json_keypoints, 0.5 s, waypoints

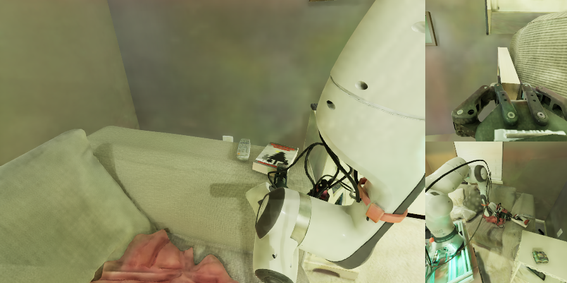R 592 44 -34, 59 -81 -6, -1 6 -100, 31. Camera 288 502 391, 71 -48 -51, -58 -81 -5
{"arm": {"points": [522.0, 140.5, -27.1, 592.8, 42.0, -8.4, 592.2, 45.3, -59.6]}}

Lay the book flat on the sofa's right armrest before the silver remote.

{"arm": {"points": [522.8, 145.5, -35.0, 590.2, 45.8, -34.8, 589.9, 47.6, -55.0]}}
